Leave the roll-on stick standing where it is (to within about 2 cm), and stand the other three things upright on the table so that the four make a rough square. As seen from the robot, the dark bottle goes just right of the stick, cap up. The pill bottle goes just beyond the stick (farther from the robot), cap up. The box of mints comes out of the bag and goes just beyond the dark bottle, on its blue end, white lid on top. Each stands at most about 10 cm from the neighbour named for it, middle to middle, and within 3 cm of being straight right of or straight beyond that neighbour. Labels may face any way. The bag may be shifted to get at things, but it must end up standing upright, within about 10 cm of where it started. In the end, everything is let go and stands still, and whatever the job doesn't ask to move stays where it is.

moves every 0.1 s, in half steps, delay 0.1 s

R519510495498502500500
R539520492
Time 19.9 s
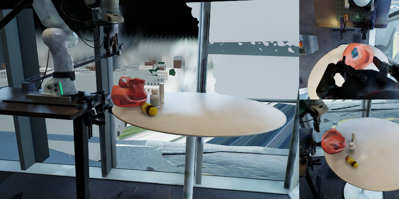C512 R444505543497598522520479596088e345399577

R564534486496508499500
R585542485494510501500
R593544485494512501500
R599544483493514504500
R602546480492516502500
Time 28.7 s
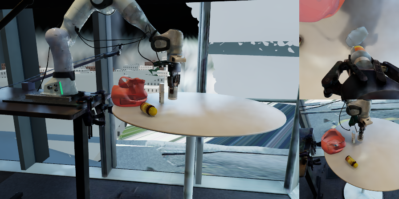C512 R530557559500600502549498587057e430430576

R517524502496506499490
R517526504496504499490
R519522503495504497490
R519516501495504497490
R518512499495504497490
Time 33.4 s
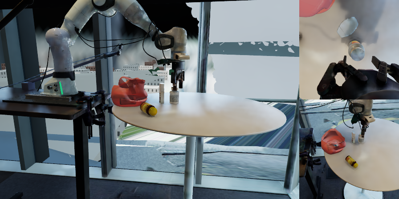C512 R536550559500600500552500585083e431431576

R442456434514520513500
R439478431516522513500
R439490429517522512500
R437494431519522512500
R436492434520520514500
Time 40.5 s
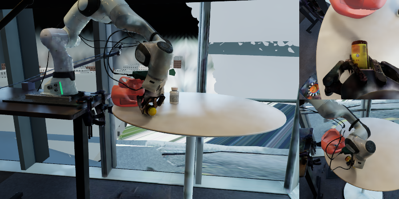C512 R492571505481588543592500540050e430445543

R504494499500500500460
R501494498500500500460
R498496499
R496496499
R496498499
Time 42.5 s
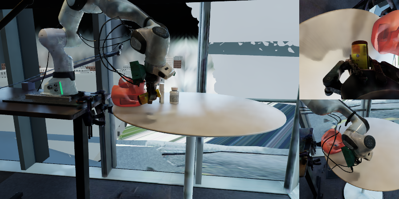C512 R494556507488586550480448583049e419436536

R524498556516466459490
R525498558520468456490
R524498556520468456490
R524500554522468455490
R526500553522468455490
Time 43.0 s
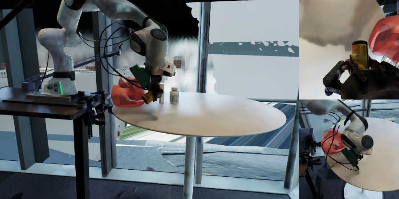C512 R499554517495581559450447569049e417435534

R528500553522470455490
R528504555522470455490
R528506555522470455490
R530510554524468455490
R530512554524468455490
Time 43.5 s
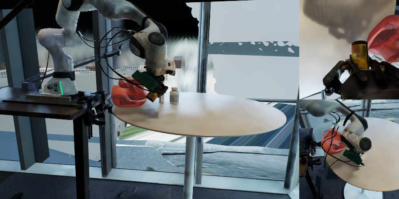C512 R503551526502573568425456549049e415436531

R532512554524468457490
R538510552526468456490
R539510550526468456490
R541510547528468456490
R533512549528470456490
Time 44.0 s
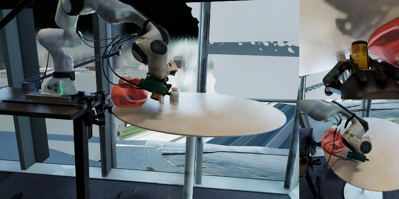C512 R507551537502563578407472525049e415441528

R527512549528470456490
R518520545527472458490
R512526540524476463490
R510530531521480470490
R509532520515488478490
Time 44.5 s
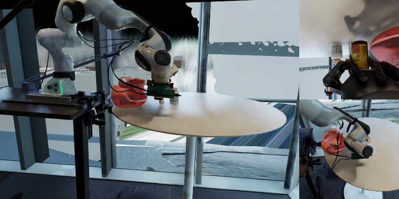C512 R508552545499552586401491505049e417448525

R509534512511492485490
R510534506507496488490
R509534504508496490490
R507534504506496492490
R507534504506496492490
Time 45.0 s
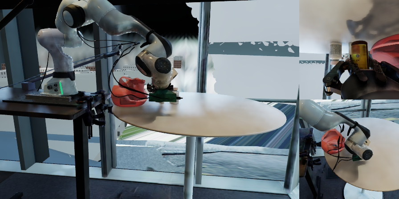C512 R508555546499548587400497501049e417452523

R507530502505498495490
R507526502
R505520503
R505518503
R505518503
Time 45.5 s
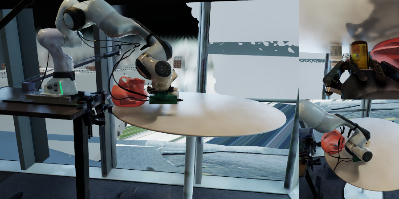C512 R509557546500547588400499500049e418454523

R503516503
R503514503
R503508503
R502502501
hold
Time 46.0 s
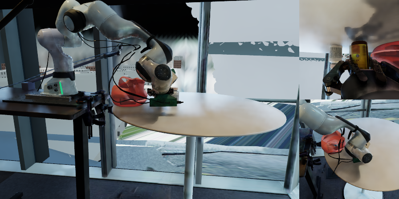C512 R509559547500546589400500500049e418456522

hold
hold
hold
hold
hold
hold
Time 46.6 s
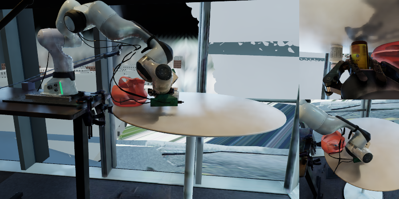C512 R509559546500546589400500500049e419457523

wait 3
R499500504
R498506507
R496510509
R497514511
R497514511500500500527
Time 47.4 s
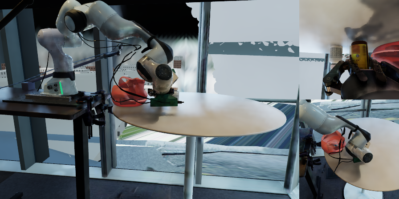C512 R509560547499547588400499499049e419457523

R498512509500500500527
R500510506500502500527
R499510504500502498519
R499510502500502498509
R499510502
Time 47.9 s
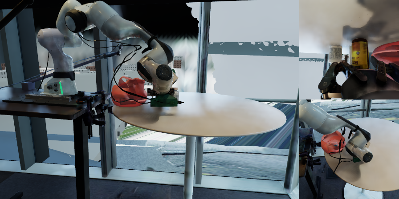C512 R509560548499547588400499499076e420457523

R499510502
R500508500
R500504500
hold
hold
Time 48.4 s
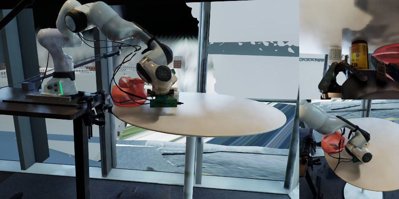C512 R509561548499547588400500499076e419457523

hold
R501484481
R501472463
R501452438499502504500
R500434419496504507500
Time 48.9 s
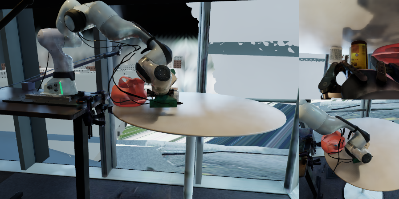C512 R509560545501547588400501501076e418455523

R500418426488512517500
R497410441478520528500
R493408471472526536500
R487410497469528541500
R479420516466532544506
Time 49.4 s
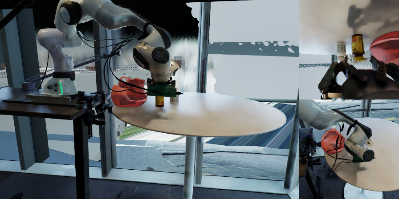C512 R510545533506556583401490514076e414444525

R473432523466534544506
R463444526463534542507
R455450526463536542500
R447456526463536542505
R441458527463536540500
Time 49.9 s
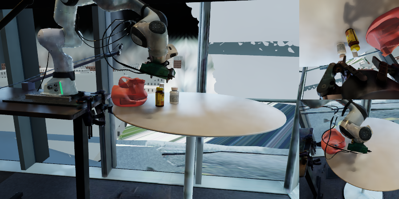C512 R507534537506572569411473536085e409425537

R433462527463536540500
R426466527461536541500
R420470526461534541500
R418472527461534541500
R420474526460534539500
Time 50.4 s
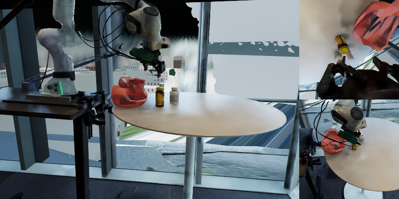C512 R496528542500585553428463559088e401411551

R422476526460536539500
R423480523460536537500
R425484523460536537500
R424488519460536537500
R424492519460536537500
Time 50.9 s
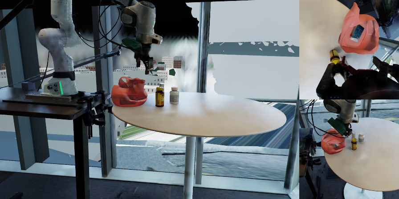C512 R482525548489593536452463580088e392403563

R424498517459536535500
R422500518461534535500
R443498510469524526500
R452506508473522523500
R462512503476520520500
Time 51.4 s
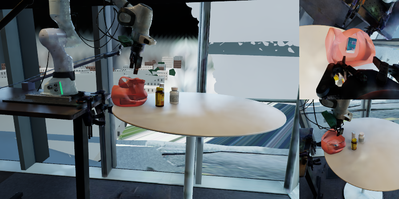C512 R470527552477595522473472592088e388400569

R466518502478518520500
R474518502480514518500
R486516501485510514500
R498516500488506509500
R506516499489504507500
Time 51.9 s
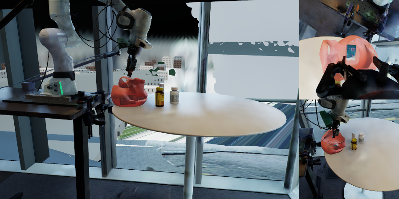C512 R463531553471594517482477596088e387400570

R509518496491502504500
R514520497491502504500
R514522497491502504500
R516518496490502502500
R516512496490502502500
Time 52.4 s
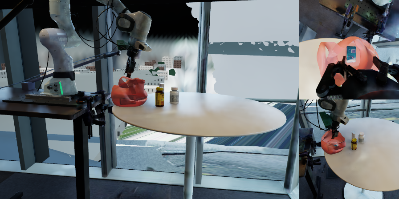C512 R462534553469594517484477596088e389401569

R517506496492502502500
R517502496492500502500
R517502494492500502500
R517502494492500502500
R516502496494500501500
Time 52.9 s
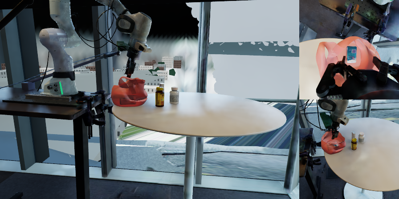C512 R462535553469594515484479596088e389401569

R516500498
R512500497
R507500496
hold
hold
